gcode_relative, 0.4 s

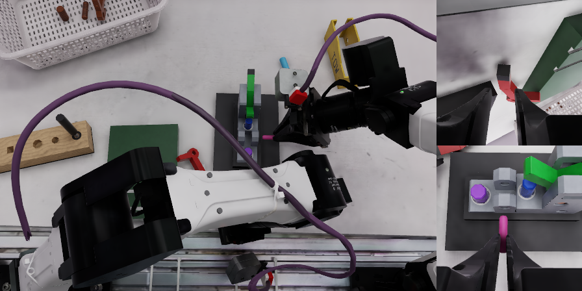R 254 -82 76, 3 85 -53, 100 -3 0, 7. L 160 26 33, 12 50 -86, -23 85 47, 24. Camera -3 17 690, 36 1 -93, 1 -100 -1

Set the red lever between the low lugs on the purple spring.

T1 G91 G1 X0.0 Y0.0 Z0.0 A0.0 B0.0 C0.0 S0.0
T2 G91 G1 X-0.7 Y0.7 Z-1.8 A0.0 B0.0 C0.0 S24.0
